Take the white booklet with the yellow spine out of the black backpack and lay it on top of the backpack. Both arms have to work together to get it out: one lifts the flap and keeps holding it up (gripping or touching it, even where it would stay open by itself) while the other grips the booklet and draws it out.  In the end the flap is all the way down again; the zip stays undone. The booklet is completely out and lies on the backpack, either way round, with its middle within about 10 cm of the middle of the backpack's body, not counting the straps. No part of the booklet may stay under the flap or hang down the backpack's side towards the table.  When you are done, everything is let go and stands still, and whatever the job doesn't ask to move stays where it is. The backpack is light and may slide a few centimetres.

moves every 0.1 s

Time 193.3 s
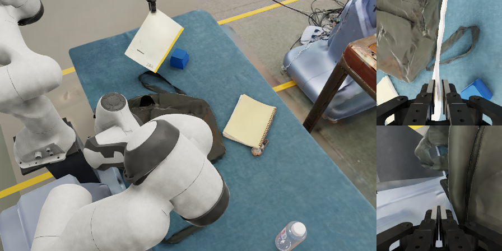C557 R427753390471595508595527518002e500627309 L470688502511584446463553576008e362655480

R512503507
R512504507
R512504507
R511503507
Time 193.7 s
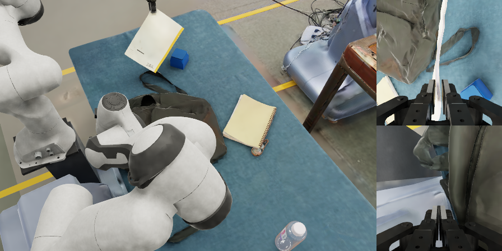C557 R429753391472596507595526519002e501629308 L470688502511584446463553576008e362655480

R507502505
R505501504
R503501503
R502501502
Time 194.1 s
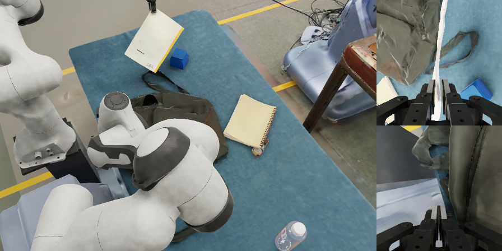C557 R430753391472596508595526518002e503631308 L470688502511584446463553576008e362655480

R502500501
hold
hold
hold
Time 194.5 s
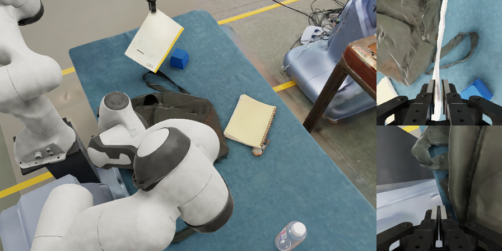C557 R430753392472596508595526517002e503631308 L470688502511584446463553576008e362656480

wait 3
R498495499 L500506487496499499493
R495490499 L500512475492497498493
R494480498500500499499 L501517461488495497493
R494472496501500498499e495487482 L501520449485493495493e464523495
R493466492500500497499e493483478 L501521442483491494493e458525493
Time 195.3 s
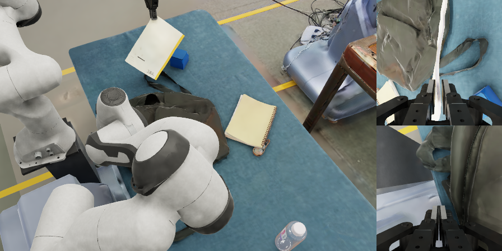C557 R431749394476597510596522517002e502630306 L471693496512580441462558572008e360657479

R492473489 L499515453486492494493
R492472485499500498499 L498513452485492495493
R491470482498500498499 L499510450484491494493e464519491
R491466480498499497499 L502511444483491494493e463519489
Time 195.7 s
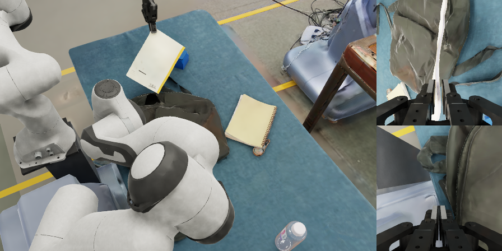C557 R433742394480597511597518516002e502628300 L470698487517574434460566564008e352660478

R490473480498499498499 L502508453486492495493
R499477476498498497499 L500508452486493496493
R508480472498498497499 L501507450485492495493e471514489
R515479469498497497499 L503508445483492494493e470515488
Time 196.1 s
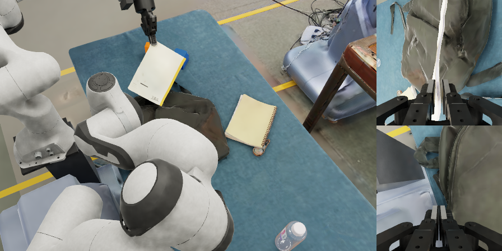C557 R437732392486598512598513514002e500624290 L471705475523564427460575553008e346662475

R521478468498496498499 L503511444483492494493
R522479466498496499499 L501512445485494495493
R521480466498496500499 L501510447486495494493e476513489
R508485472498495502499 L502502457488496494493e481506491
